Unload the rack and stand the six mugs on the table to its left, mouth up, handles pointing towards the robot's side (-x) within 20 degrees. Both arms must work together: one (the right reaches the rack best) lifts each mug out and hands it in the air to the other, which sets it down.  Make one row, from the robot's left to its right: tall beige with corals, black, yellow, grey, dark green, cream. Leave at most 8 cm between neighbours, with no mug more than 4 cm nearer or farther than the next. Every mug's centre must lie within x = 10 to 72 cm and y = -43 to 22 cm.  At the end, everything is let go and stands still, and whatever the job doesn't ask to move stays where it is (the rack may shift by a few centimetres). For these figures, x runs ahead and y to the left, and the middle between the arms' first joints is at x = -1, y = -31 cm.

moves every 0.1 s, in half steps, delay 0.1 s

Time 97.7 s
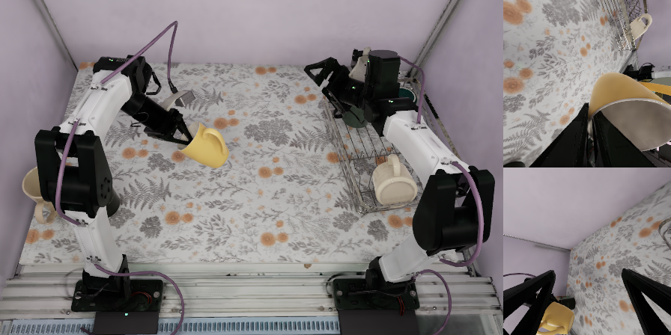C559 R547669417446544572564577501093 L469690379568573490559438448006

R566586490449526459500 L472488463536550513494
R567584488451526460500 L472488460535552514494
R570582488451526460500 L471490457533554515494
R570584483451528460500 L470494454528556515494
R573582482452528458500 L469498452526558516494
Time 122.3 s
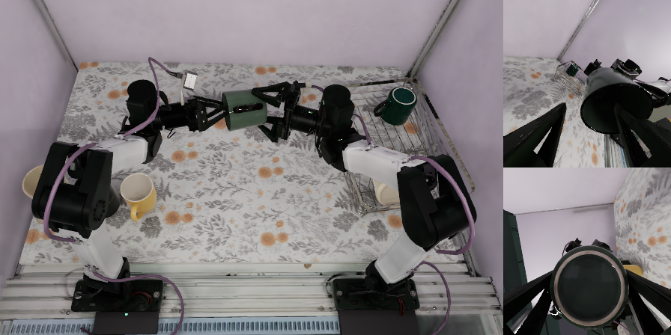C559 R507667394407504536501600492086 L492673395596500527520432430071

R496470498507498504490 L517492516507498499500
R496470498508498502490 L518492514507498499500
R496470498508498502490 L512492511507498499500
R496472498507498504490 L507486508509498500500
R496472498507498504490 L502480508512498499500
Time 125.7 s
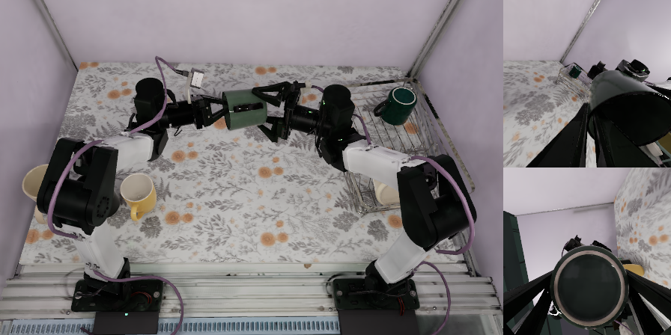C559 R507667394407503536500599490086 L495673397596500529523436427008

R496478498511498501490 L501480494497502496492
R496478498511498501490 L501480494497502496492
R497478496511498501490 L501480494
R497478496513498500490 L501480494496502495492
R497478496513498500490 L501480494496502495492
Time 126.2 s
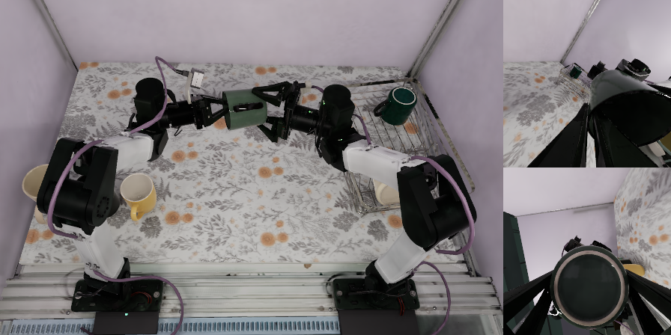C559 R507667394407503536500599490086 L495673397596500530523437426008

R497478496513498500490 L501478494496502495492
R497478496513498500490 L501480494496502495492
R497478496513498500490 L501480494496502495492
R496480498512498499490 L501478494496502495492
R496480498511498501490 L501480494496502495492
R497480496511498501490 L501480494496502495492
R497480496511498501490 L501480494496502495492
R497480496511498501490 L501480494496502495492
R496480498511498501490 L501480494496502495492
R497480496511498501490 L501480494496502495493
R497480496511498501490 L501480494496502495493
R497480496511498501490 L501480494495502497492
R497482496511498501490 L501482494495502497493
R497484496511498501490 L501484494495502497493
R499486497509498500490 L501488494495504497493
R499488497509498500490 L502490492493504496492
R499488497509498500490 L502490492493504496492
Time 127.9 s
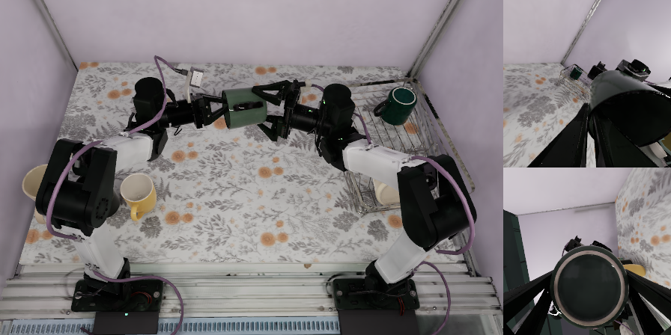C559 R506666394407503536499600491086 L495672397595500530524437426008

R499488497509498500490 L502490492493504496493
R499488497509498500490 L502490492493504496493
R499488497509498500490 L502490492493504496492
R499488497509498500490 L502490492495504497492
R499490497507500499490 L502492492495504497492
R499494497507500499490 L504494493495504497492
R499496497505500498490 L504498493494506499492
L503500495494506499492
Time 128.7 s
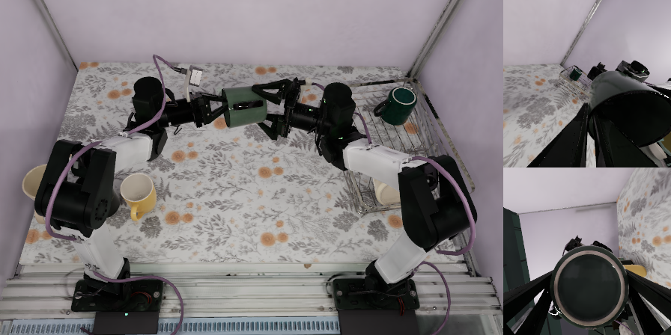C559 R506664394406502535499600492086 L495671397595499531523437426008

L503502495494506499492
L504502493494506499492
R499500497504500500514 L504502493494506499492
R501500498503500499508 L504504493493506501492
R501502498503500499508 L503504495491506500492
R502516501489500499500 L499502502505500503494
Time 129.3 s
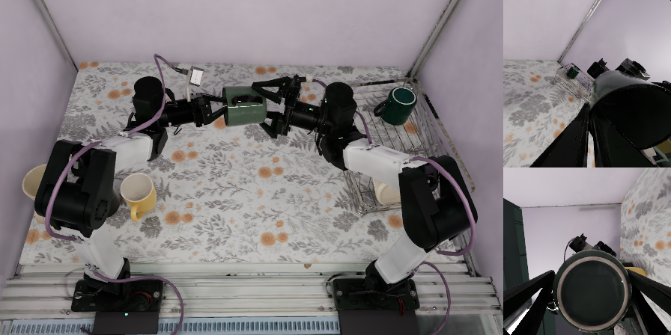C559 R506661393406498534499600504093 L495670396596499528519429432006

R502522505480504499500 L498506504515498506494
R502526505476504498500 L499506506518498505494
R503526506476504498500 L499508506520496506494
R503526506473504499500 L499508506520496506494
R526530507474504497500 L483514498521498511494
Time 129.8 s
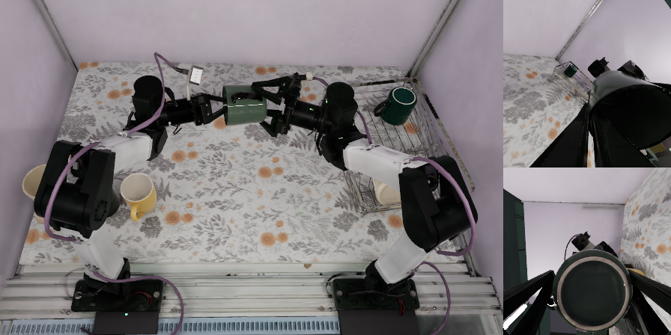C559 R506661393406497533499600506093 L495670396596499527518428433006

R546532507473506495500 L469520490522502519494
R575538517473510488500 L462528482525506529494
R597550527469516481500 L460540481528510537494
R589558532465518481500 L464550492527508535494
R581576530458516477500 L471554496529508536494
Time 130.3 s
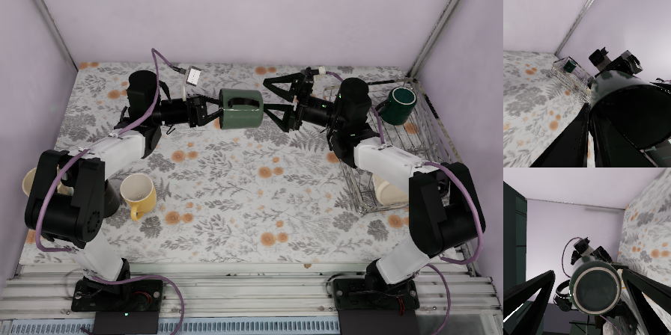C559 R517656395407497537503599515094 L492669392597508523522430432006

R575592529450516471500 L476552489529512536494
R581594532448516470500 L478542486533516536494
R593592534448522465500 L474534484535518537494
R598594530447524463500 L472538480536522539494
R583596519445522466500 L472542480533520536494
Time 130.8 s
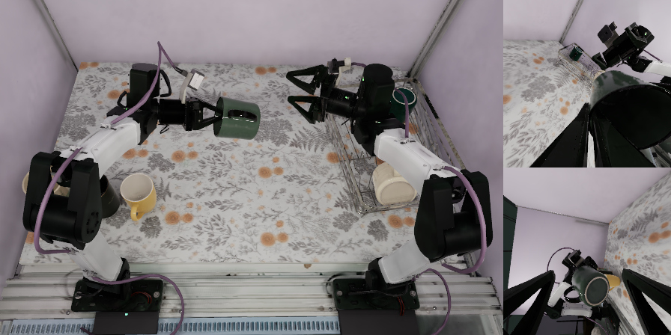C559 R530658402412512545521597515094 L490674389596524517529437428006

R586602517444524465500 L471550478531524539494
R591608517443530463500 L470560475528526540494
R579606513444528470500 L474558481526526537494
R586614517443532467500 L474566481523530537494
R591624517440534463500 L474572477521532541494
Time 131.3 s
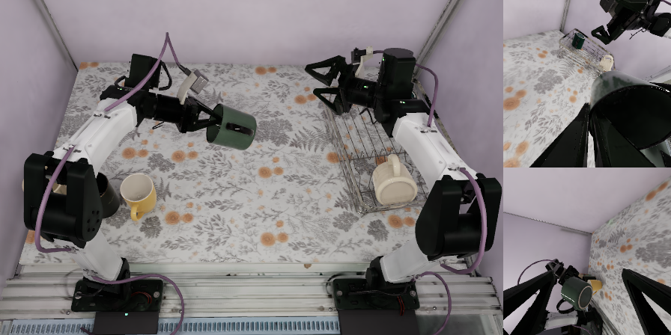C559 R542659407421528554541591512094 L487675386590541512533451420006

R579620513441530471500 L476566481519530533494
R588622513442534469500 L477564474520534535494
R593622509441536466500 L477562472520538535494
R578616503443532474500 L483556477516534529494
R588614506445536471500 L483560473517540532494
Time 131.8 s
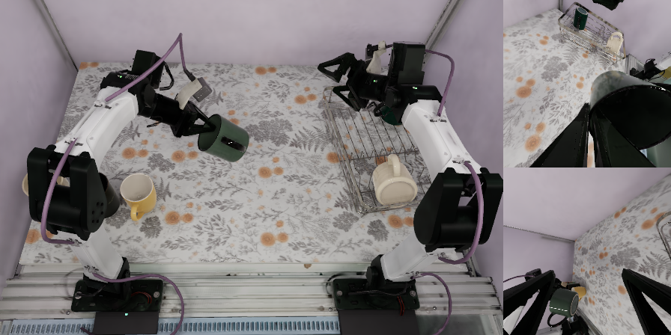C559 R554663414436545563560580503094 L483680384581558507535463414006

R593618504445538468500 L483562468516542534494
R605618511446544462500 L479566466518548539494
R616618512447546458500 L478568465519550542494
R593614495448540470500 L480560469513544532494
R594614494448540470500 L478560470513544532494
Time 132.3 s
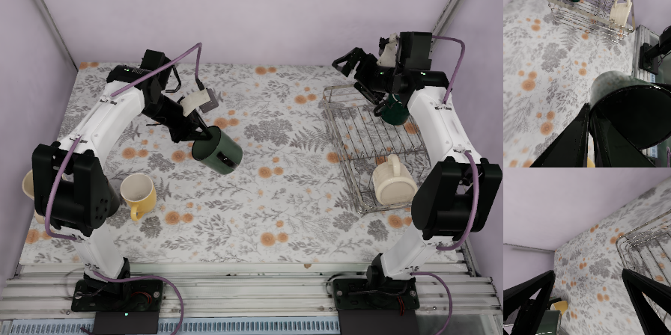C559 R567667421458559569576564492094 L481685380568573502529475408006

R599612494449542468500 L476562469512546533494
R584606491451538476500 L480554473510544528494
R594610489452540475500 L481556472511546531494
R601612489454542471500 L477560472510548532494
R589604486456538476500 L477556474508544527494
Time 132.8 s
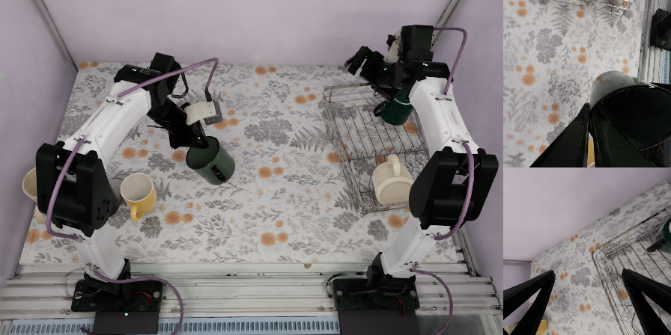C559 R577671426478567571585548481094 L478690378556583500521485403006

R598604491457540475500 L475560471507546529494
R603606489458542473500 L471562469507548533494
R596602486460540477500 L474562468506546531494
R602606487459542476500 L472566463504546534494
R606606489461542475500 L467570460502546535494
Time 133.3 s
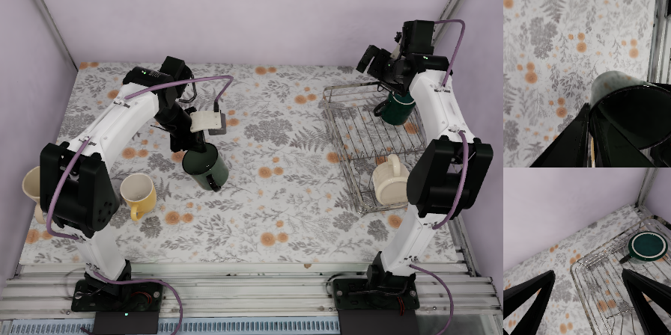C559 R589675432499571571590531471094 L477693376543590500512494401006

R605600490463542476500 L465566463503546533494
R612606490463542476500 L464562465506548535494
R614604491466542475500 L462560469508548536494
R610600493468540479500 L461556470508548536494
R603598489471536482500 L459554471508548536494
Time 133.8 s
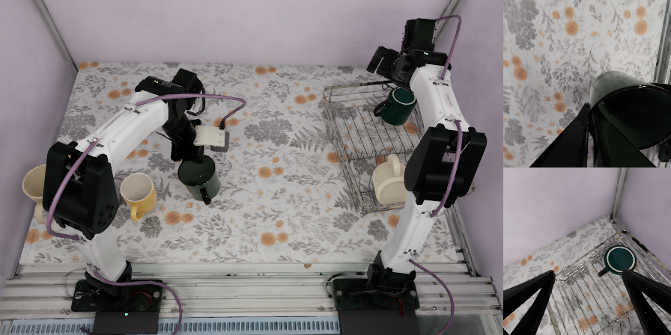C559 R604680439520571567590513460094 L474701373527596499502499400006

R590594485473534488500 L457552475507546533494
R578588481472532492500 L459552476505544532494
R569584478475530496500 L460548477502542530494
R555580473476528498500 L466540479500540525494
R549586467476526503500 L465538481498540524494
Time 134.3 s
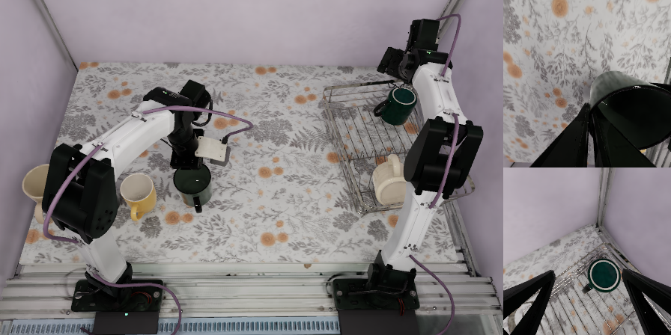C559 R613683443530569566589504455094 L472705372515599503494504400006

R545588467475526505500 L463540480497538523494
R543592466474526506500 L462540477497538523494
R543596466473526508500 L463542476496538525494
R541596465475526509500 L463542476496538525494
R541590465475526509500 L465538477496538525494
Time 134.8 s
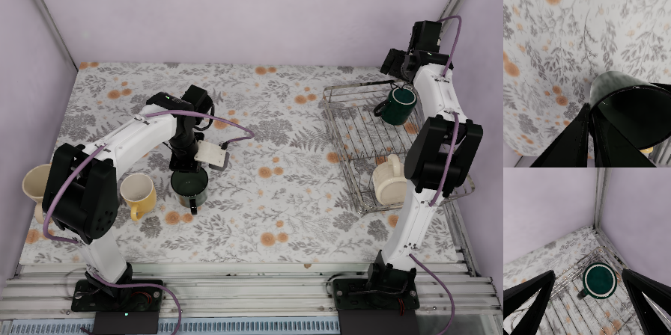C559 R616686444531569565589502454094 L470708372510599506490507401006

R537586465476524510500 L467534478495536522494
R531584462476524510500 L468528479492536519494
R527582462476524510500 L470524479492534516494
R523582460474524511500 L471524478492534516494
R524584459474524511500 L472524476491532518494
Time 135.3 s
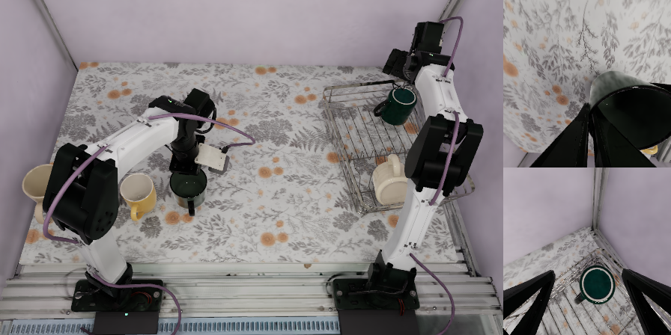C559 R618686445532568566589502454094 L469709372508599507488508401006

R523584458474524511500 L470524475489532517494
R524586456474524511500 L470524475489532517494
R524588456474524511500 L470524475489532517494
R524588456474524511500 L470524475489532517494
R524588456474524511500 L470524475489532517494
R522588455473524513500 L470524475489532517494
R522588455473524513500 L470524475489532517494
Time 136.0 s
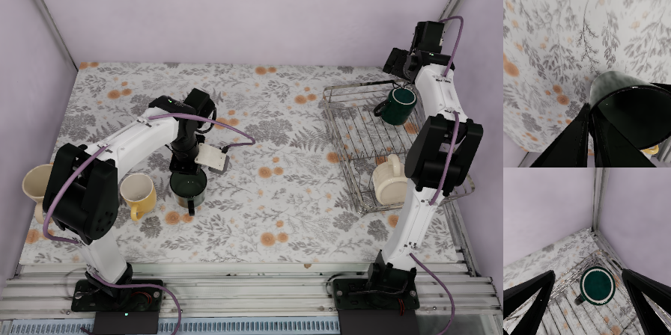C559 R618685445533568566589502454094 L469709372507599507487508401006

R519586456474522511500 L472524476490530515494
R517580455474522511500 L479520480492528511494
R515576456476522512500 L485514485494524508494
R515576456476522512500 L491508491494522506494
R515576456476522512500 L492506494495520504494
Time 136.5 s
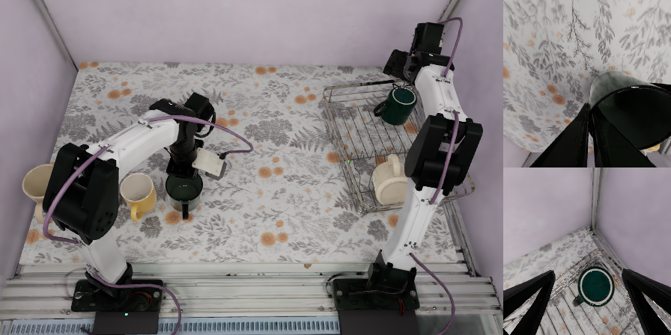C559 R619687445533568565588502453094 L467711371503600505483506402006

R515576456476522512500 L492506494495520504494
R515576456476522512500 L492506494495520504494
R515576456476522512500 L492506494495520504494
R511572458476520512500 L492506494495520504494
R508558464481516510500 L492506494495520504494
R502538471486510509500 L492506494495518504494
